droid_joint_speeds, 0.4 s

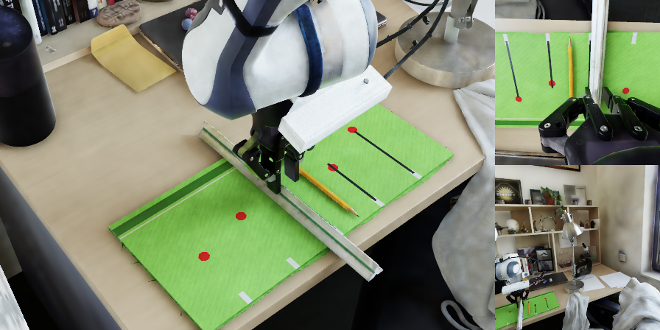R joints 26 24 2 -129 -6 151 -18, 470 248 40, -2 -5 -100, -77 64 -2, 28. Camera -151 173 701, 69 13 -71, 18 -98 -1

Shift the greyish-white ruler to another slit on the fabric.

[-0.02, 0.06, 0.01, -0.01, 0.01, 0.09, -0.02, 0.69]
